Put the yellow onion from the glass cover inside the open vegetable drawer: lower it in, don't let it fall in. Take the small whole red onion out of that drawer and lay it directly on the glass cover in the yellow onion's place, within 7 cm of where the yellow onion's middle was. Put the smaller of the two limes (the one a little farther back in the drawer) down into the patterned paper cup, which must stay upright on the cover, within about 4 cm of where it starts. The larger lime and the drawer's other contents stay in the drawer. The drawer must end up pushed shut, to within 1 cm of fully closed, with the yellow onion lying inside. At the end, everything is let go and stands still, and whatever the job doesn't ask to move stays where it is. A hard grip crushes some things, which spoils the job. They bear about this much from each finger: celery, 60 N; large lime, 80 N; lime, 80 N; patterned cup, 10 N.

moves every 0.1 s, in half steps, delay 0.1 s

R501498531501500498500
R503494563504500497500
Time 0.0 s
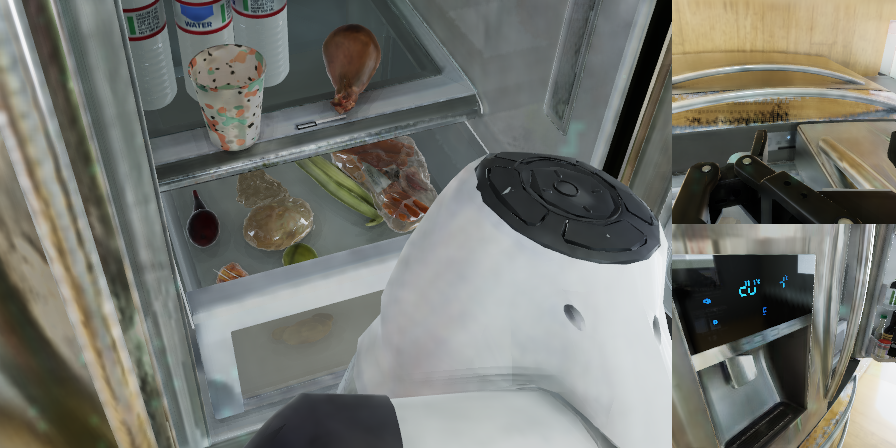C548 R499644300476597500410477463088e552578187

R506488618505502494500
R511484664507502490500
R514482697507500486500
R513484716508500484500
R512486724508500484500
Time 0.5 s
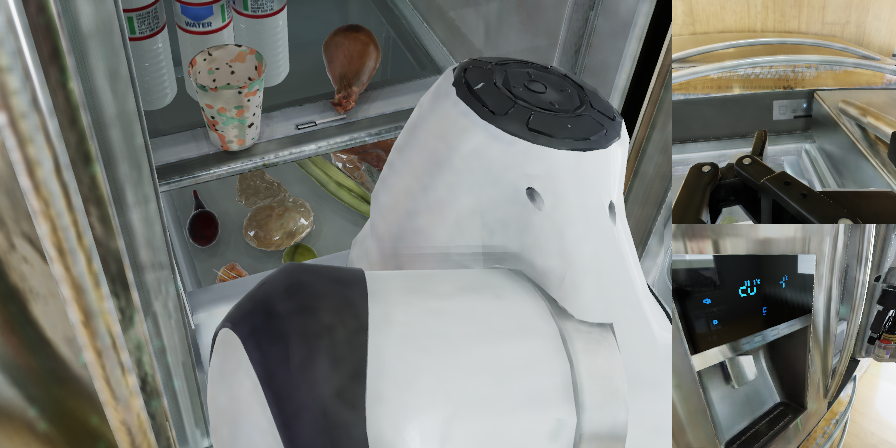C548 R500641323479597506408482464088e547572202

R513486727508500484500
R513484727509500482500
R513480727509500482500
R508480723509500482500
R506480717509500482500
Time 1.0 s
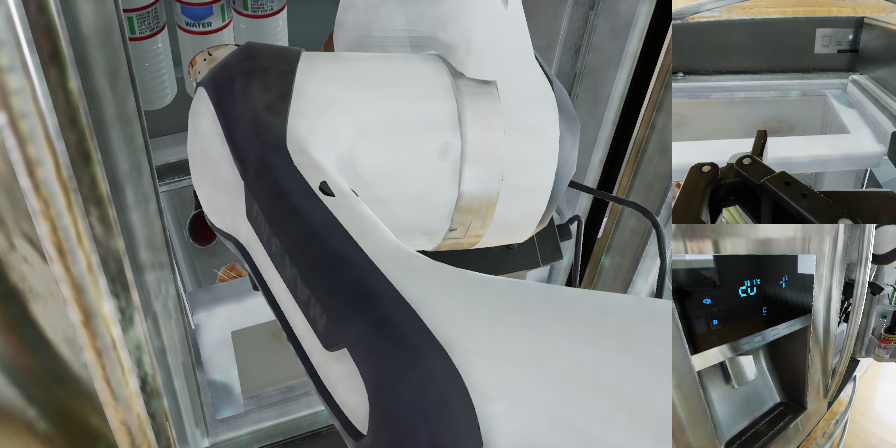C548 R500638360486598513407492466088e535570232

R505484690506500483500
R507486663504498486500
R510488606501498489500
R512488563500498491500
R511486527496498494500
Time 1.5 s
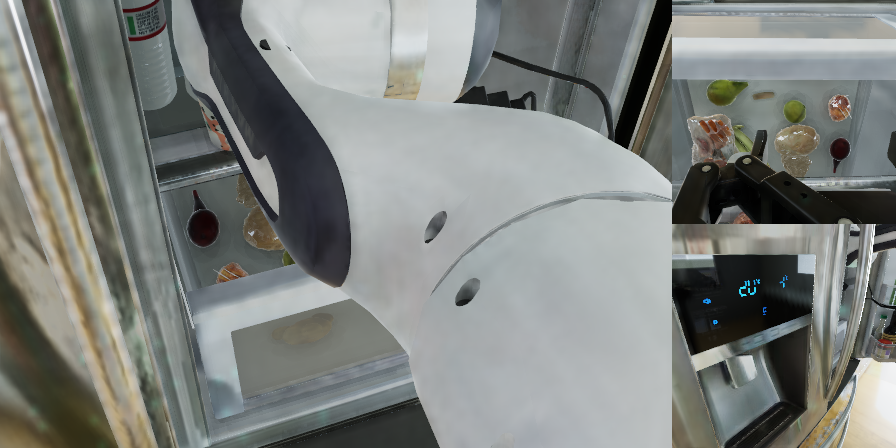C548 R500638387492598517406498467088e528577255

R511484510496496494500
R513486501498496495500
R513490500498496495500
R513496500
R508500502
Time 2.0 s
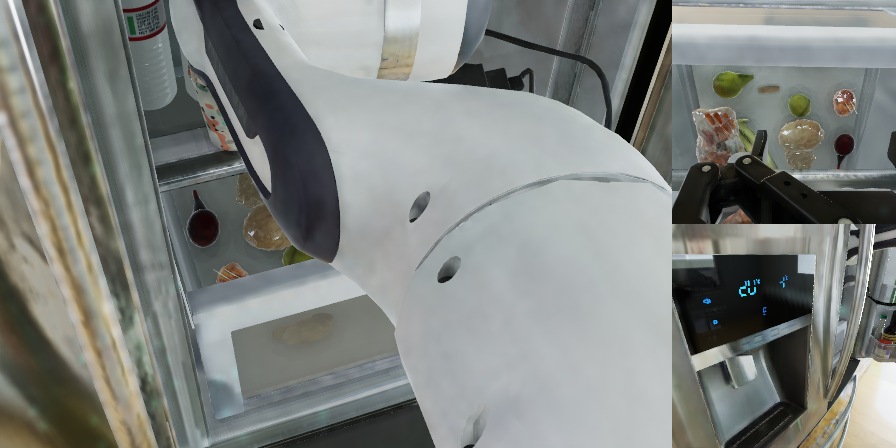C548 R500636388493598517406500466088e527578258

R504502502
hold
hold
hold
hold
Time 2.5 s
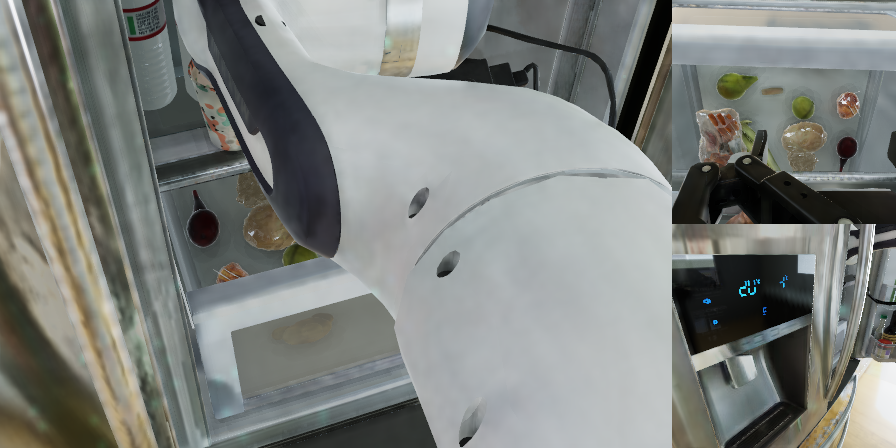C548 R501636388495599516406500465088e527579259

hold
R499524497
R500550496
R500590496
R500620496
R499628497
R496622494
R496594489
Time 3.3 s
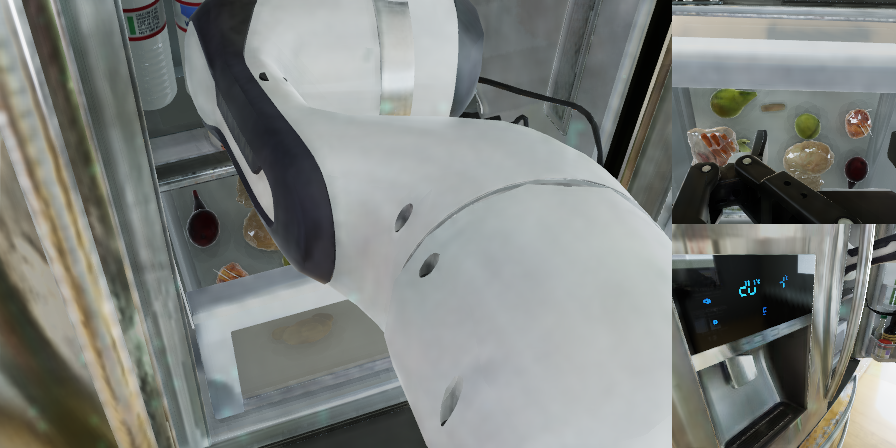C548 R502654388496599514406501465088e526579260

R494570489505500504500
R497546479505500504500
R499532473506502505500
R502520463506502505500
R504510453506502505500
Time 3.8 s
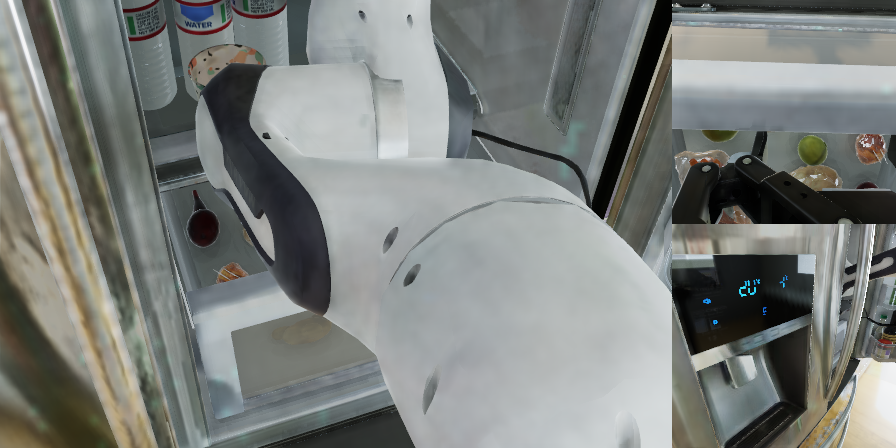C548 R503665387496599514406501465088e526579259

R509502438506500505500
R514496427506500505500
R519496418505500504500
R523498409
R526500408
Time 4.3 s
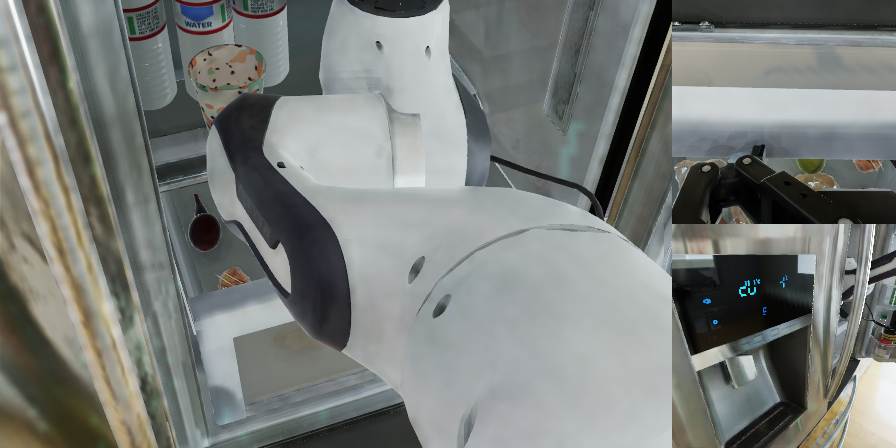C548 R505665379495599514406500465088e529576253

R525502410
R523504418
R521504426
R516506443
R511506457
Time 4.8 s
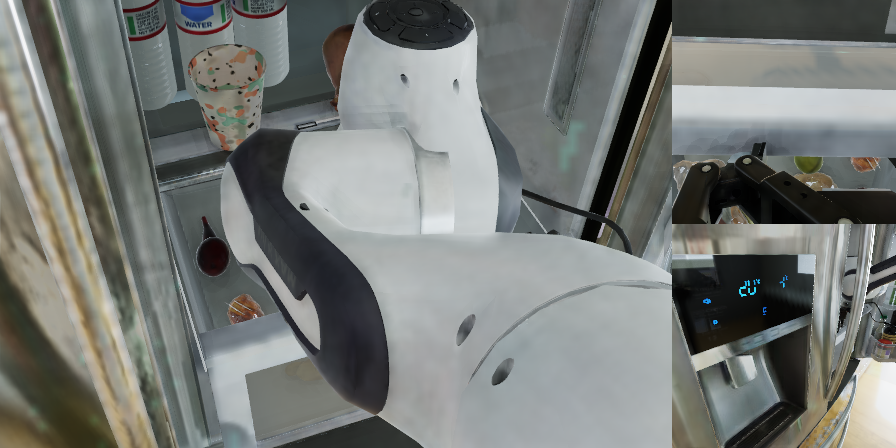C548 R508664369495599514406500465088e532572245

R508506468
R507506477
R506506478
R506506478
R505508480
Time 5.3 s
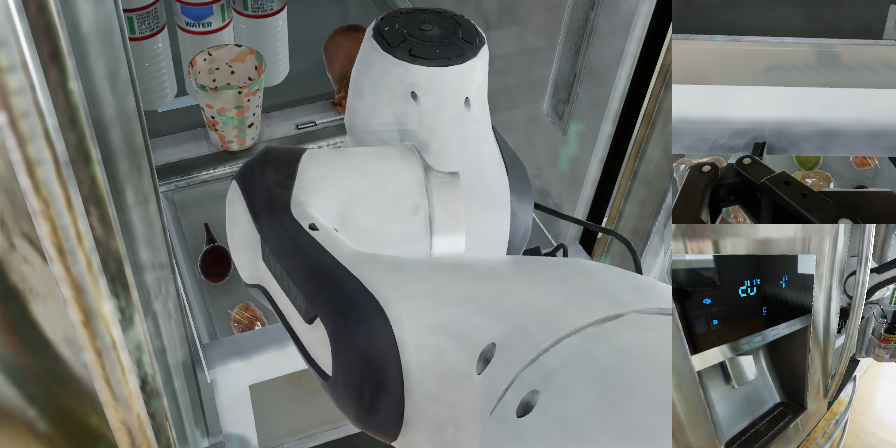C548 R509664368494599516406500465088e533572242

R503508484
R502508490
R499506497
R498504504
R499502506
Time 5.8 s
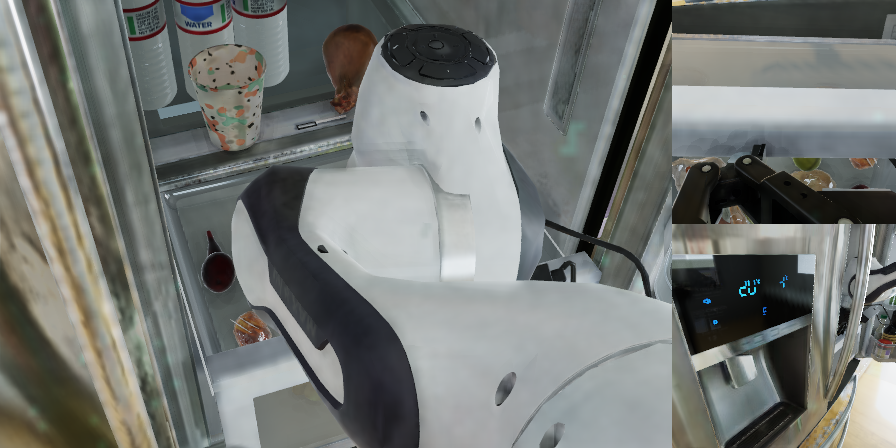C548 R510665365494599516406500465088e534571239

R499502506
R499502506
R499502506
R499502506
R499502506
R499502506
R499500506
R497498505
R497496505
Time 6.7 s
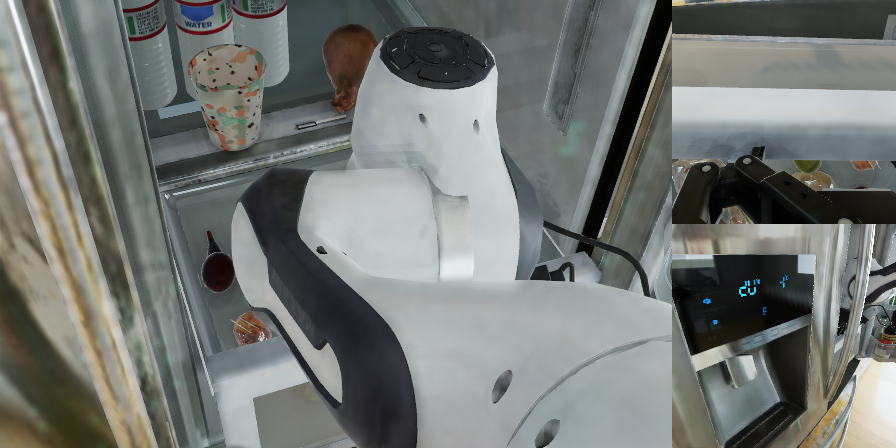C548 R510665365494599515406500465088e534571240

R497494505
R498494504
R498494504
R499496502
hold
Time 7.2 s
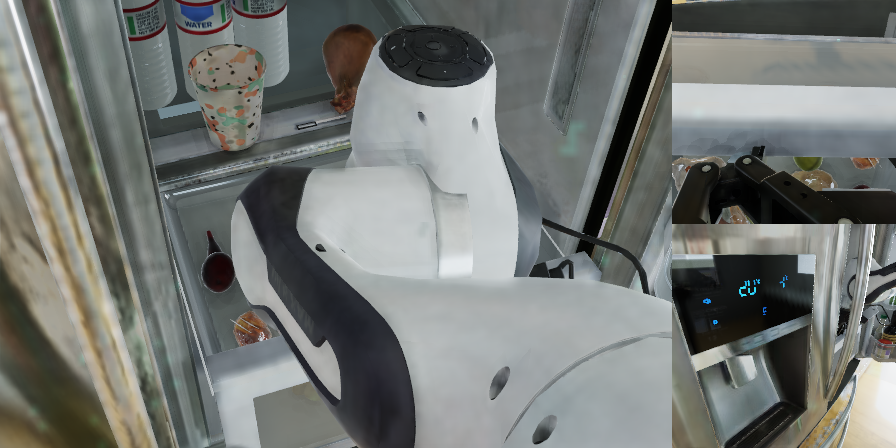C548 R510665366494599516406500465088e533571240

hold
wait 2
R491502518
R484504539
R470522574494500499500
R459542600488500501500
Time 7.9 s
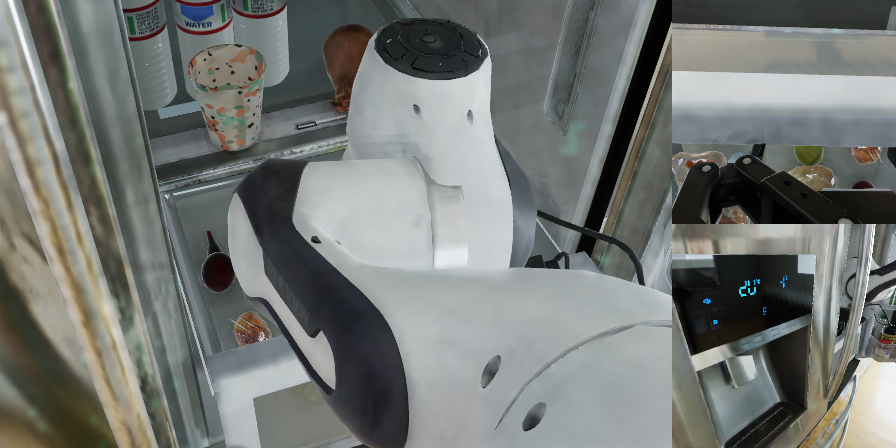C548 R508665369495599516407501465088e531573245

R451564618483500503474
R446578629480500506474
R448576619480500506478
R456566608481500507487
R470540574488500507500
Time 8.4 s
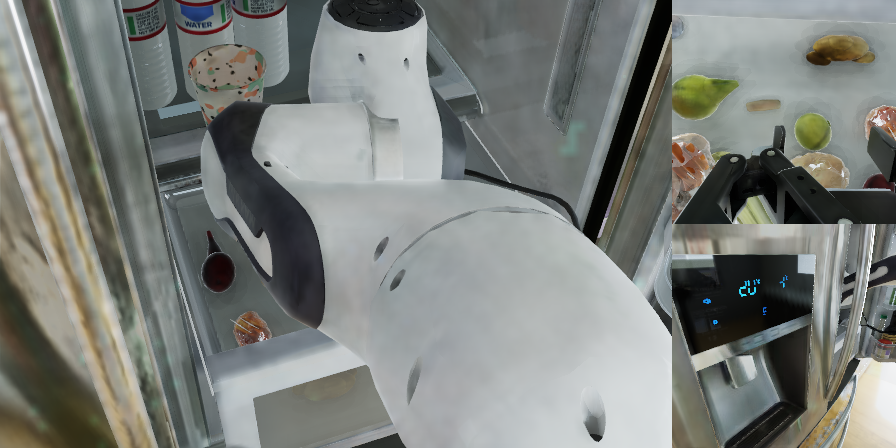C548 R501677387496600506406498465062e525583265

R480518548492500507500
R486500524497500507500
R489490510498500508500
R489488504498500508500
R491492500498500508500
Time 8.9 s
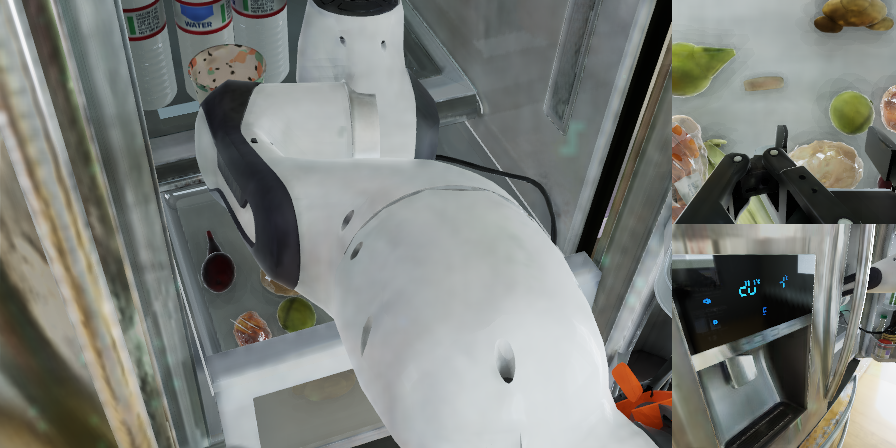C548 R499680393495600503407497465062e522590274

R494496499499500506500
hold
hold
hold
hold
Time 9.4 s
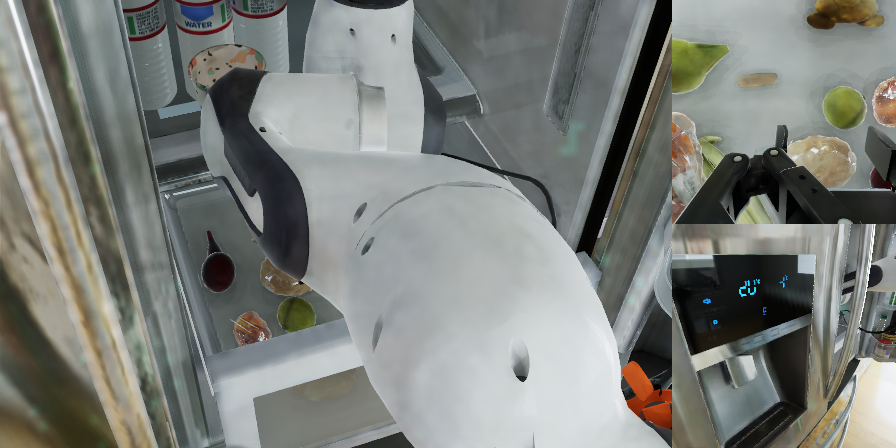C548 R499679393492600503407494465062e523590274

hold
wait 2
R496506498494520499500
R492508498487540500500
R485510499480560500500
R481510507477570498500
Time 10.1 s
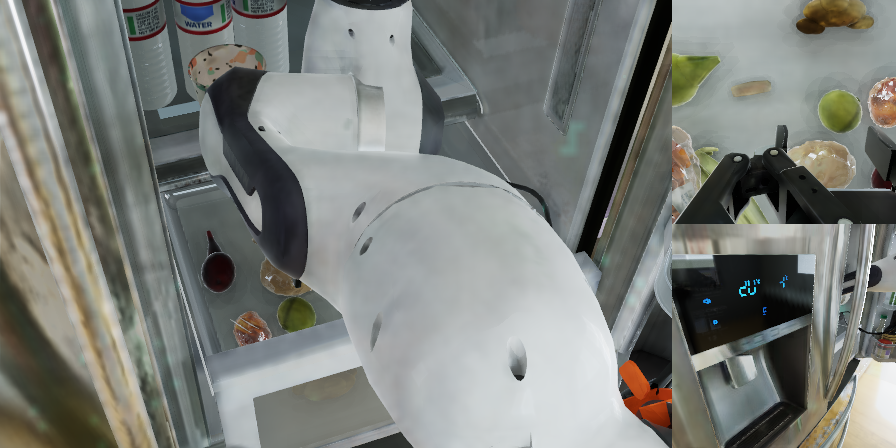C548 R497680391491600498403491477062e522592276

R481510513476576495500
R479512517477578493500
R476516518477580493500
R474518517475580493500
R477538511479564492500
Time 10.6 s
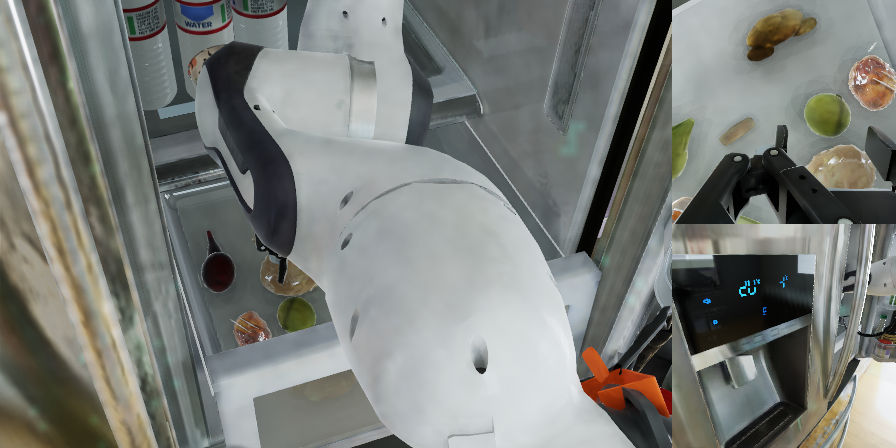C548 R493683391487598487403491524062e520598281

R481556509486548493500
R485566504493530492500
R489566499497520492500
R492554503501514494500
R494544504503510495500
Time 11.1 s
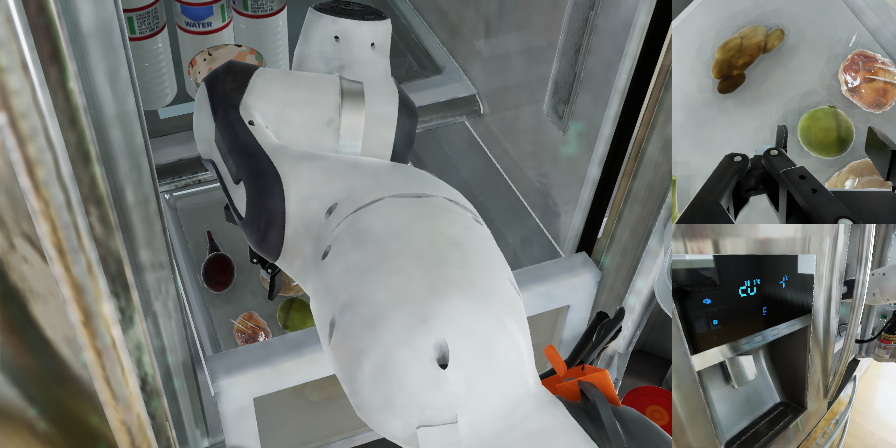C548 R490692390486597481409495540062e519604285

R498526504504510495500
R500514504504508495500
R502506505504508495460
R502502505504508495460
R502502505504508495460
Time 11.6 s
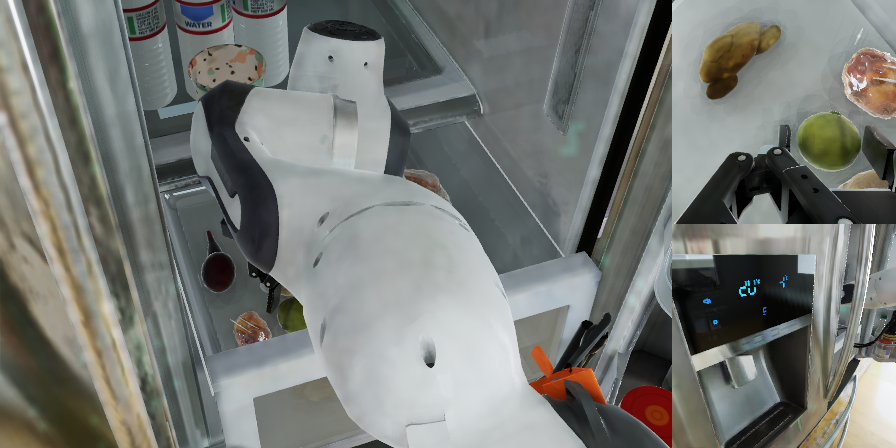C548 R490696390486597481409495541048e518605286

R502502505504508495460
R503502504504508495461
R502502501504506497462
R503502499503504499462
hold
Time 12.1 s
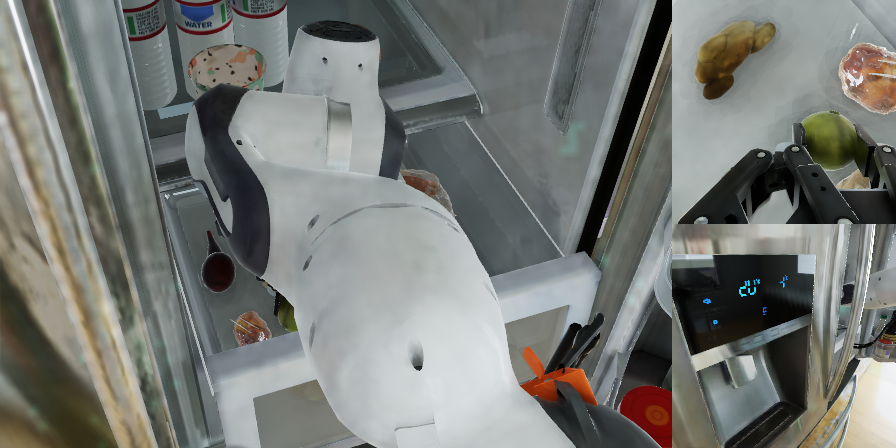C548 R490697391488598483410496544038e517605286

hold
hold
hold
hold
hold
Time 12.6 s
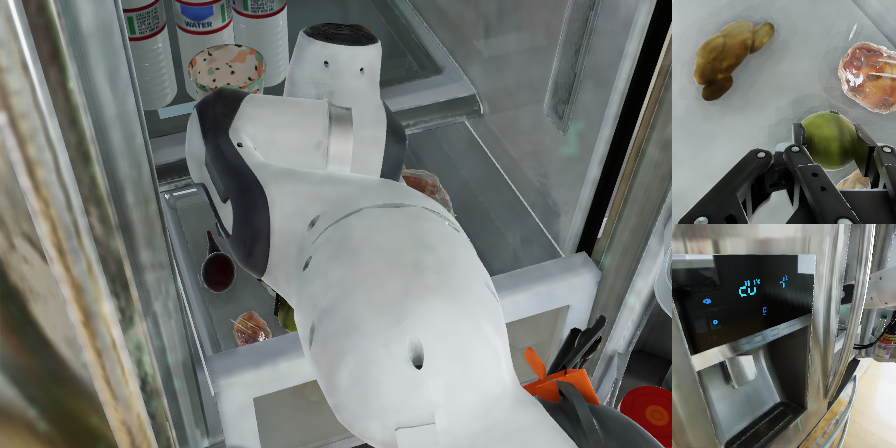C548 R490697391487598484411496545038e517603285

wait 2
R505476503
R506452505
R508416511500498500490
R505384513501498503490
R498352514508502506490
R492336516513504510490
R484324515518506513490
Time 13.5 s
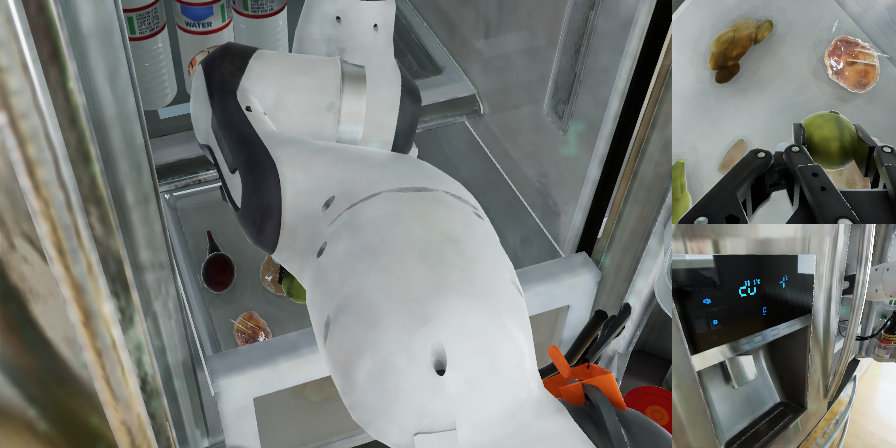C548 R491680394485598489411491545038e519600282

R479318512520508518490
R474316512522510519490
R473316516521510521490
R469320523524510520490
R467322533524510520490
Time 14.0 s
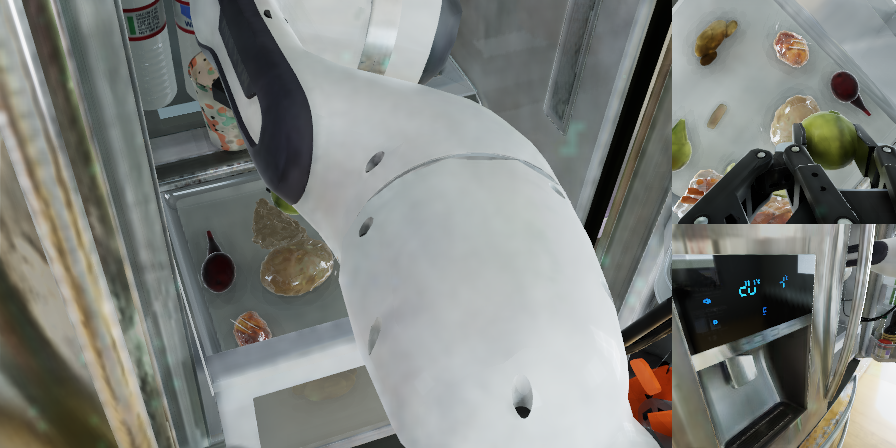C548 R488647398475597506416475548038e522591275

R464330538522508519490
R462336544523508517490
R458370551521508516490
R455400558518508517490
R446454576518508517490
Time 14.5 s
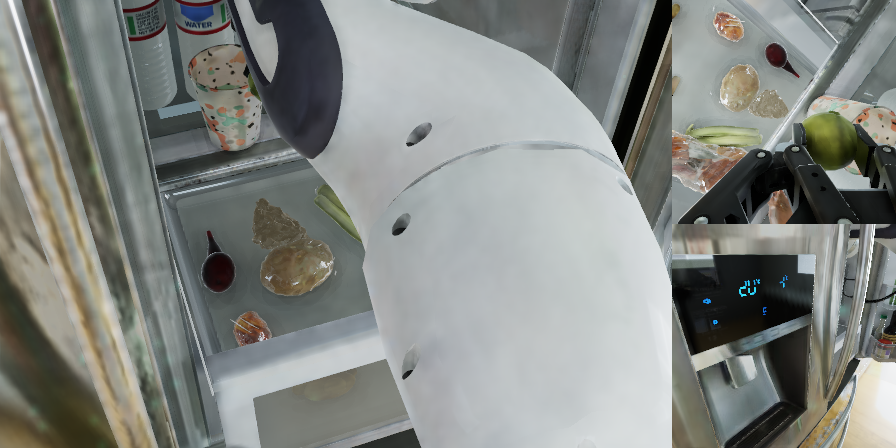C548 R484619404466591523423459548038e524590274

R441494596517508519490
R442528601518508517490
R444542595517506517490
R460528567510504511490
R470508541507500508490
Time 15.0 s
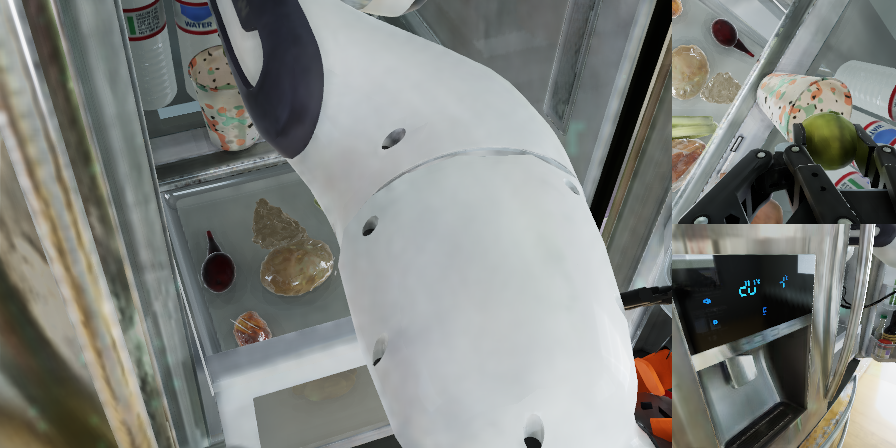C548 R476624418460585533429448548038e522595279

R481486522504500506490
R482476514504498506490
R484476510504498506490
R485482508
R487488509
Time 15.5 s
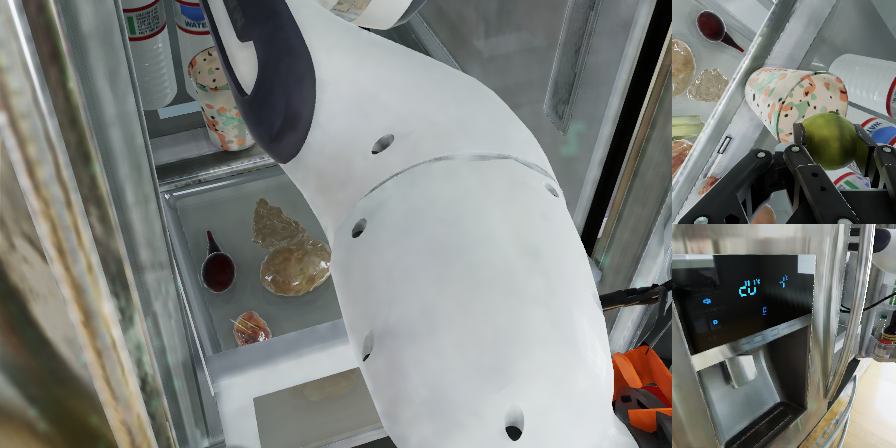C548 R475624420459584535430446547038e521597281

R490488506
R493488506
R496490500
R499492497
R500496496
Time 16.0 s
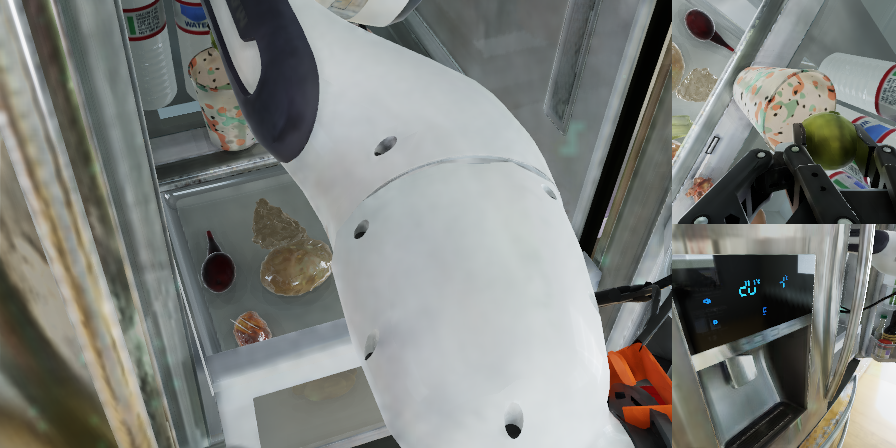C548 R474622422457583536431445546038e522599282

R501500494
R503502495
R502504496
R502502496
hold
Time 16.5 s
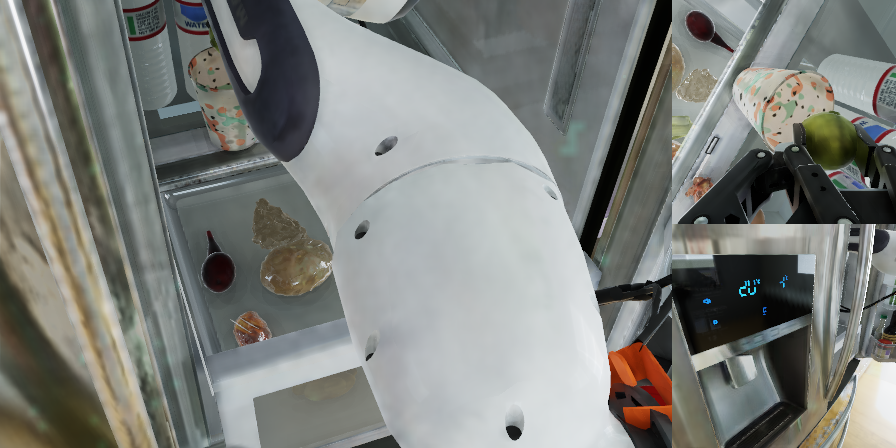C548 R474622421457583535431445546038e521599282

hold
R495516502499500497490
R489530506497498496490
R483538508
R481540511498498495490
R481536513498498495490
R485530513499498493490
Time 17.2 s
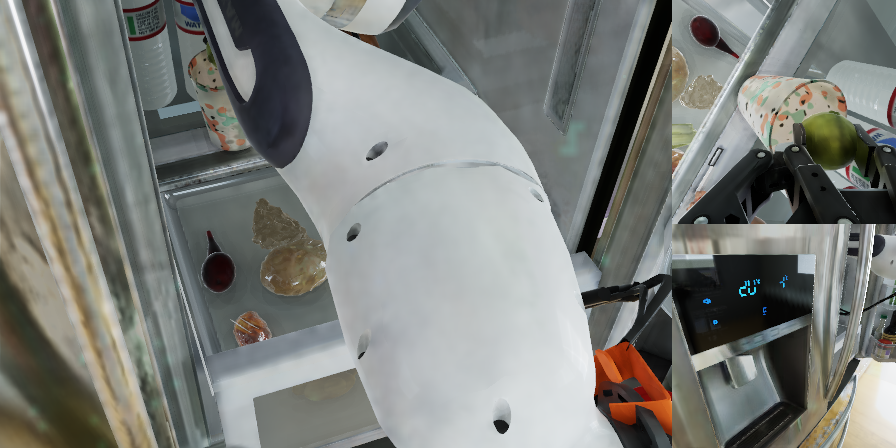C548 R472628421458585532430447547038e521601284

R488526512499500493490
R490526511499500493490
R496516509501500494490
R498510508501500494490
R499502506503502495490
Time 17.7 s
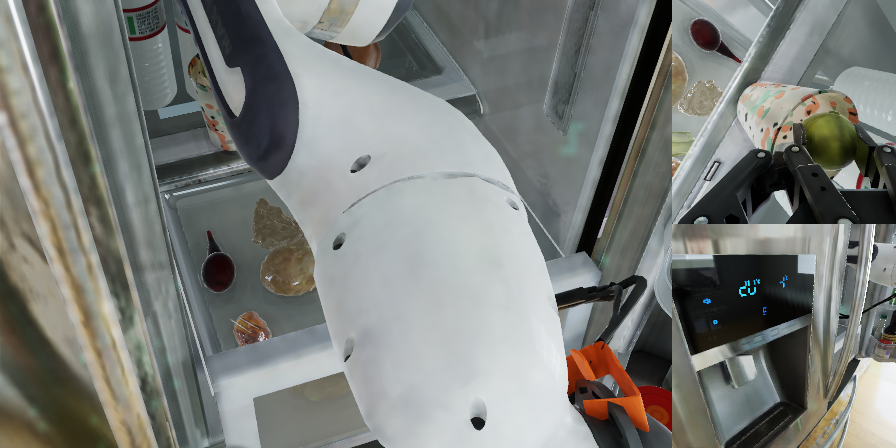C548 R470633423458586530429448547038e520605286

R502500505503502495490
R503500504503502495514
R503500504503502495507
R503500504503502495507
hold
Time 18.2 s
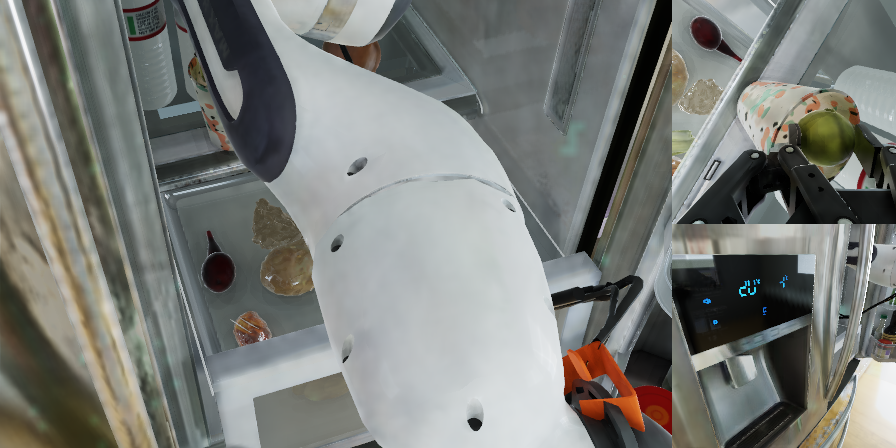C548 R470633423459586531428449547045e520605287

hold
hold
hold
hold
hold
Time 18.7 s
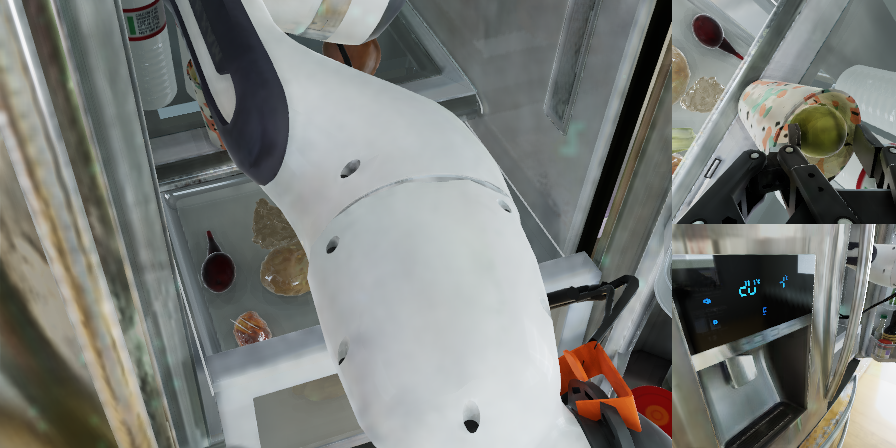C548 R470633423460586531428450547045e519605287

hold
hold
hold
hold
hold
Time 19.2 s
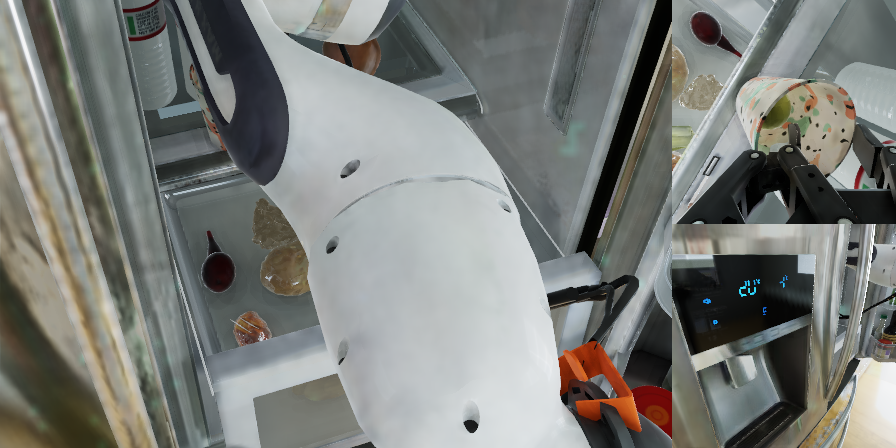C548 R470632423461586532428449547045e519605287

hold
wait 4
R505478494501498503500
R510456489504498506500
R524428478506498507500
R533404467506498507500
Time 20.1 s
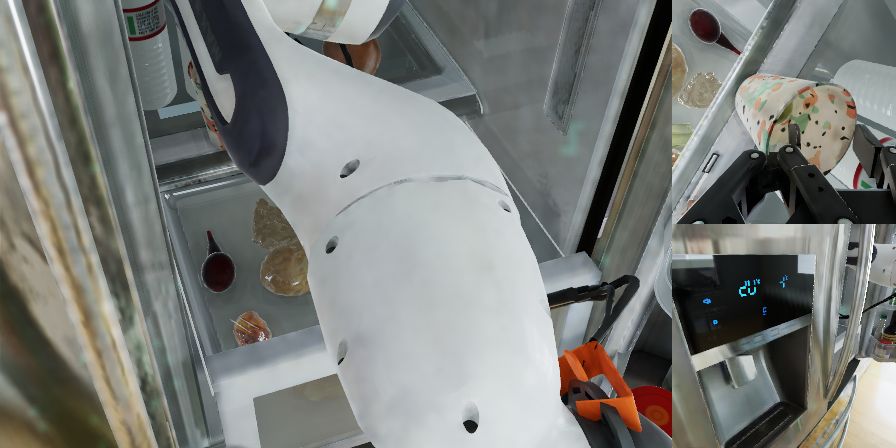C548 R471631424461586533428449547045e520605286

R549418470510492498500
R559440479515486487500
R572488501525476470500
R582526523533470454500
R589552537540464444540
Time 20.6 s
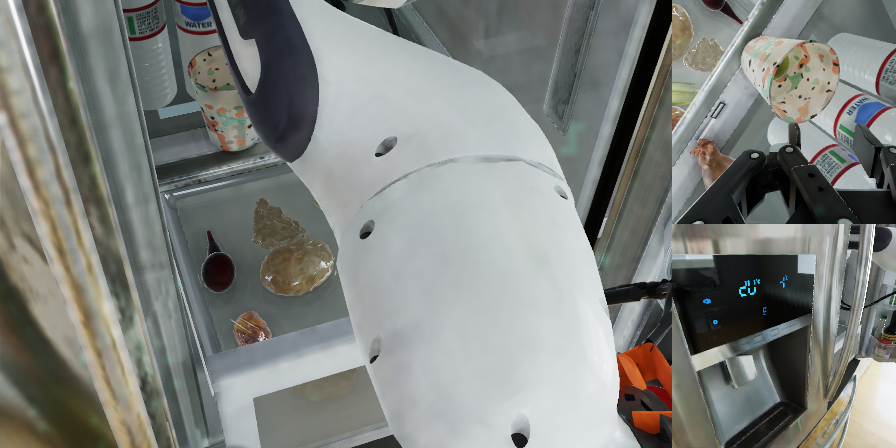C548 R482619425467584543421450536045e522597281

R588564539542462438540
R590564538543462436539
R592560534541462435530
R590554529538464438521
R586550525536464442512
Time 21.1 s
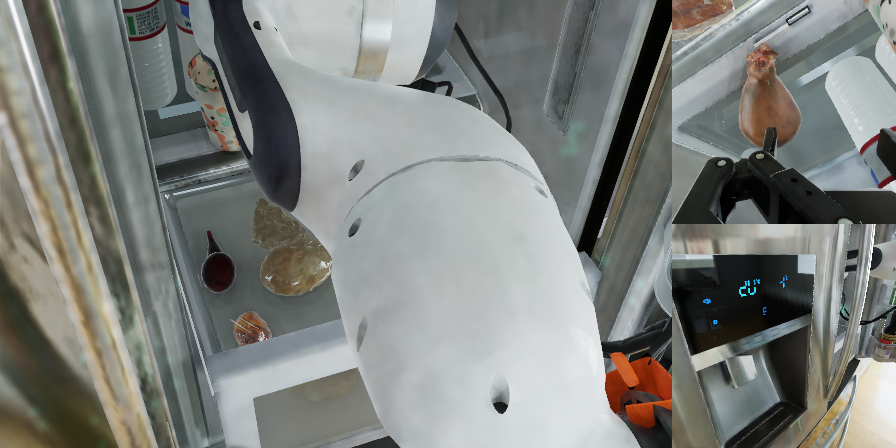C548 R499631437489577563403479509085e521594278

R557532509524474458500
R532516493512482475500
R511498485504488486500
R502488481502490492500
R500486482500492496500
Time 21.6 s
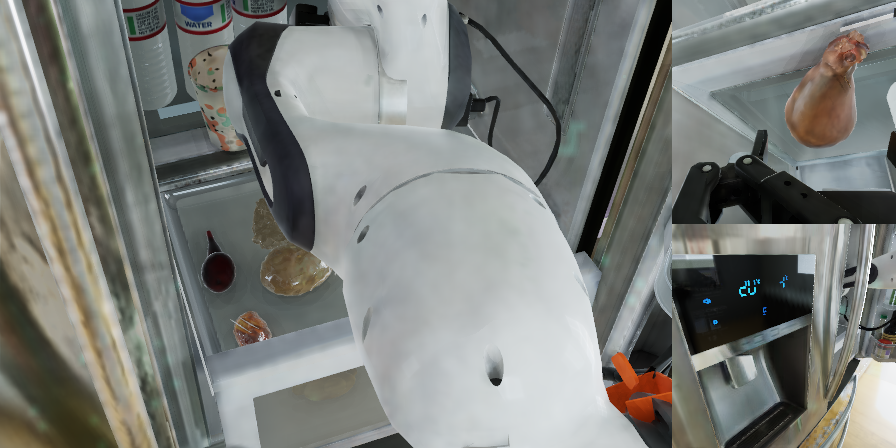C548 R506636440495571570400494498088e522593277

R501490485500494496500
R501494489499496497500
R499498493
R499502497
R498504499
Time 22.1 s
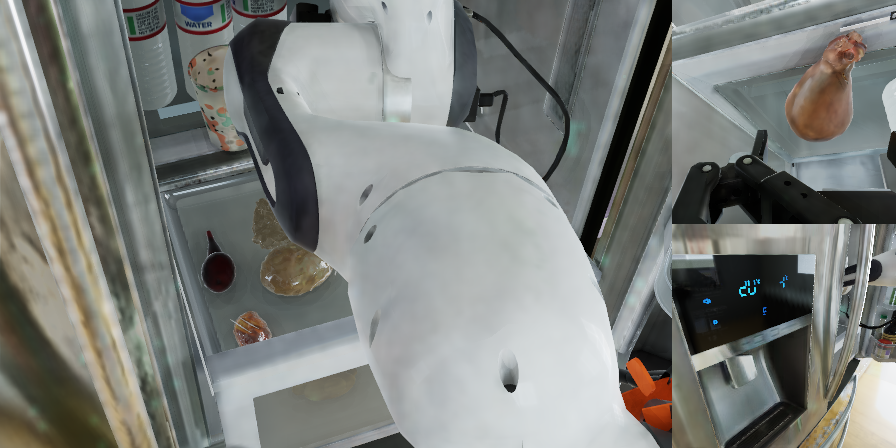C548 R507635438495572570400496496088e522591275

R497502501
hold
hold
hold
R501498503
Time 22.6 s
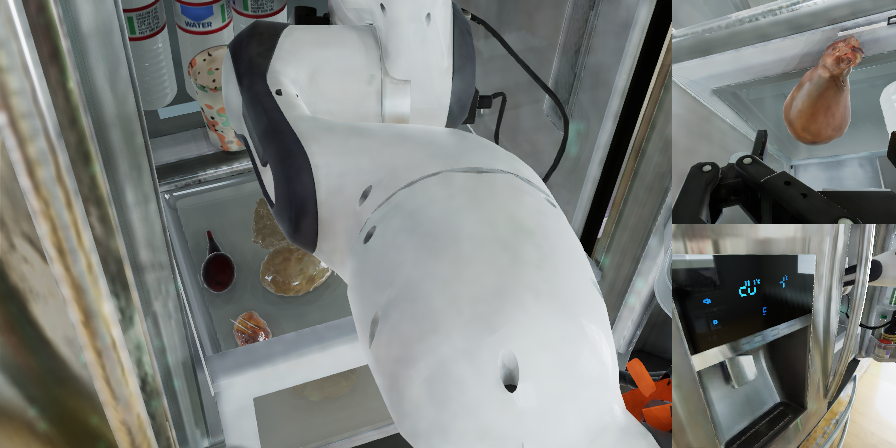C548 R506635438494572569400496496088e522591275

R503498504
R503498504
R501498503
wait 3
R497518521500498500500
R495536539
R493552557500496500500
R493564572
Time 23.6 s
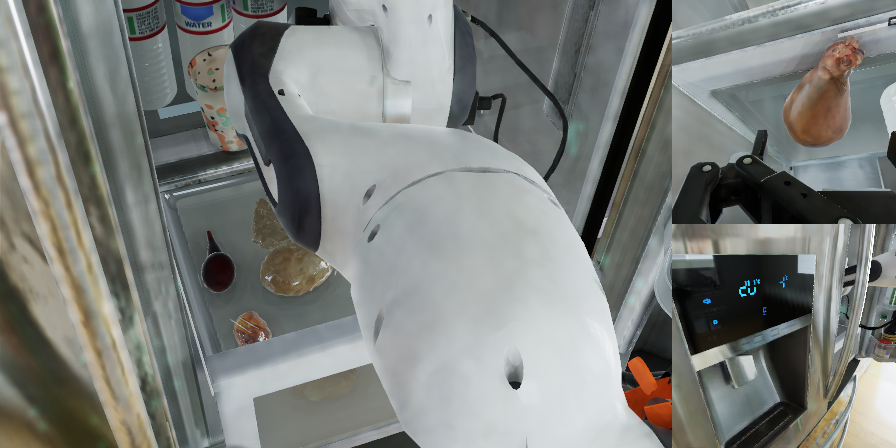C548 R506638439494572569400496495088e523594278

R491562571
R490556568
R488542558
R485532550
R486520535
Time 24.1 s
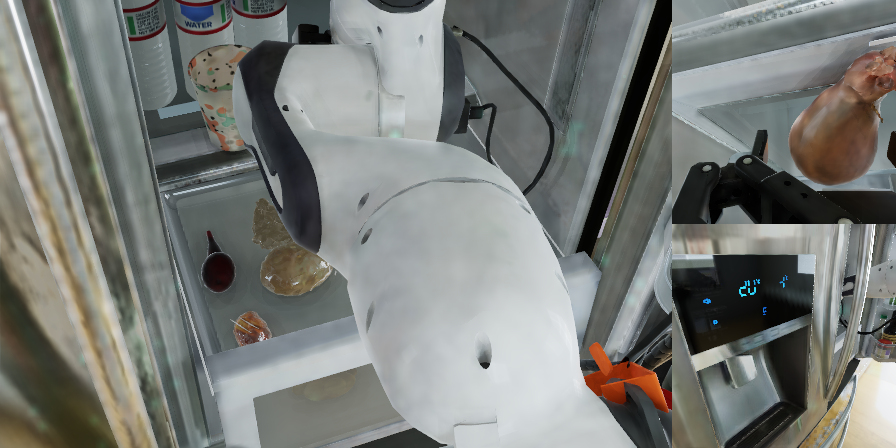C548 R507647448495572570400497495088e522602285

R486512524
R486508516498496504460
R487506509498496504460
R488508507496496503460
R489510506496496503460
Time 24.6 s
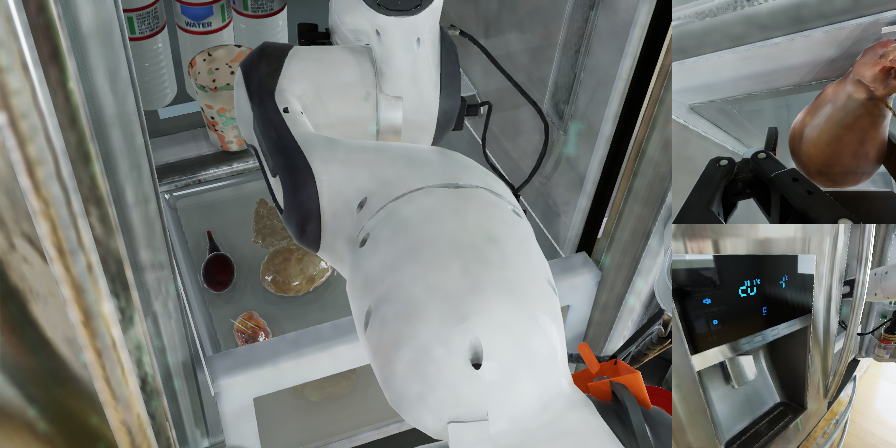C548 R506647451494571570400497495069e522606288

R493512506497498501460
R496512505498498499460
R496512503498500499460
R497512501498500499460
R498512499498500499460
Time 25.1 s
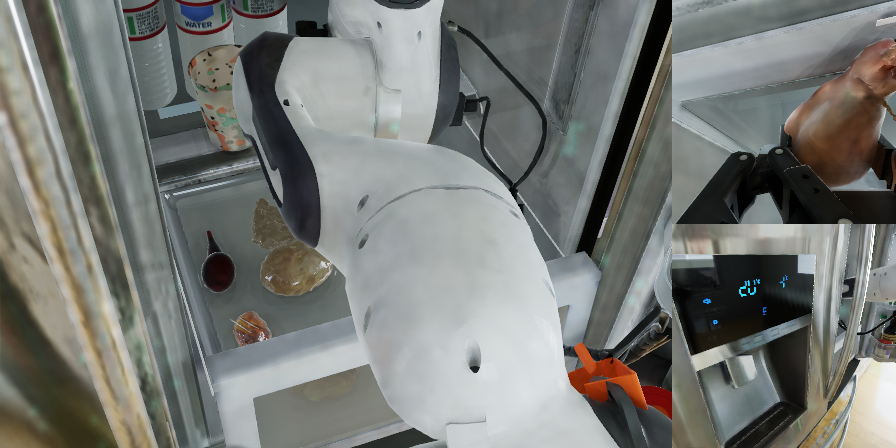C548 R505647451492571570400496493056e522607289

R498512499
R499512497
R499512497
R499510497
R499510497
R499510497
R499510497
R499510497
R499510497
R499510497
R499510497
R499510497
R499510497
R499510497
R499510497
R499510497
R499510497
R500490480
R503472466
R507456433495500497490
R514440400491498496490
R523450358483494490490
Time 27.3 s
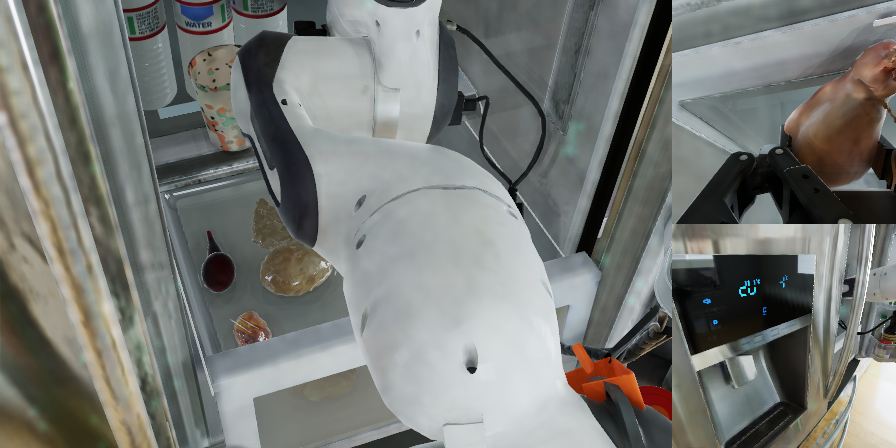C548 R505646449492572569400496493056e522604286

R533460326476490484490
R538494306468488478490
R539524300464486474490
R529566311460484472490
R521598329459482470490
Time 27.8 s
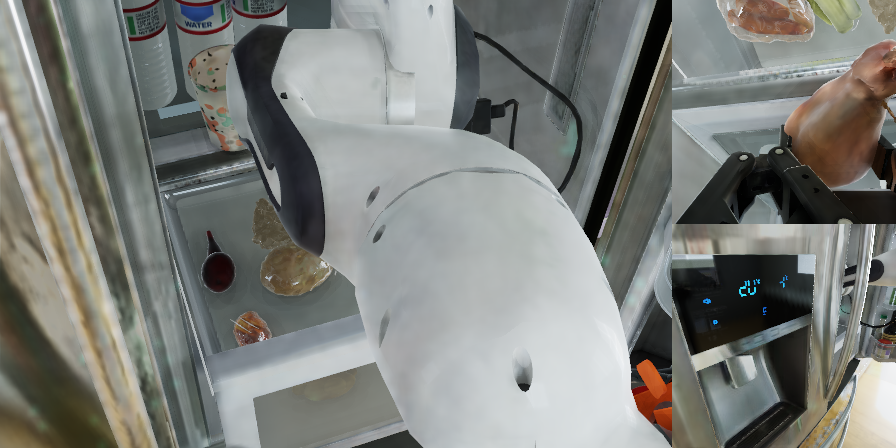C548 R508647428496583555401505486056e523590274

R514622357459480470490
R511634379460480468490
R509626409466482473490
R508616435475484477490
R512604466486490482490
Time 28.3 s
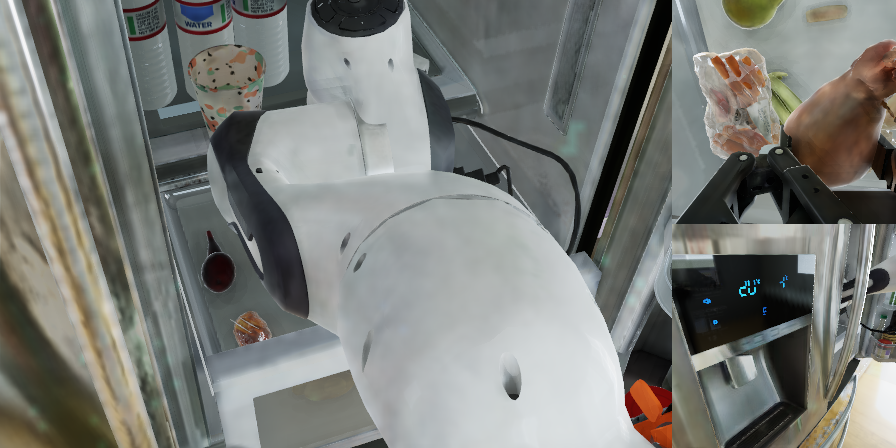C548 R507676405506596528406515470056e521588271

R517596483494494489490
R517574497500496491490
R515554505507498494490
R514530509509498495490
R512514508510498498490
